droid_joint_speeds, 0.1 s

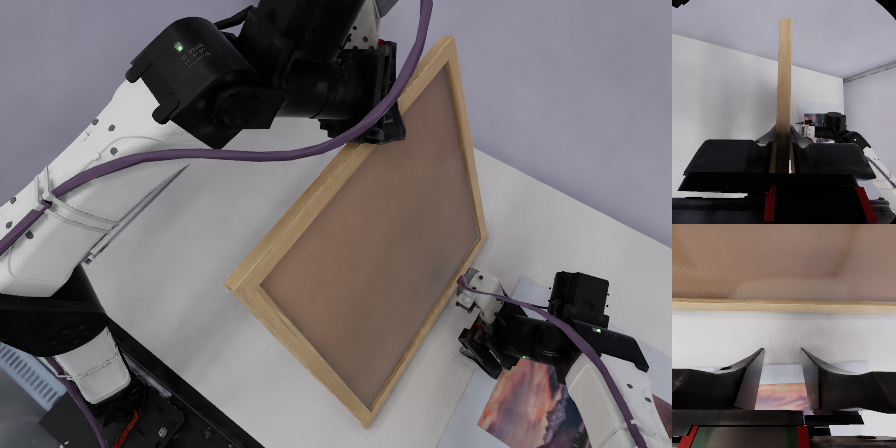R joints 16 120 87 -41 -38 -67, 399 -105 38, 2 65 -76, 100 -3 1, 58. L joints -20 106 128 -57 0 -32, 451 129 354, 77 -27 -57, 0 -90 43, 17. Camera 137 -6 756, 37 26 -89, 57 -82 0

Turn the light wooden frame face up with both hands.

[0.00, -0.06, -0.05, 0.04, 0.03, 0.03, 0.34, 0.01, 0.00, -0.01, 0.01, 0.00, 0.01, 1.00]
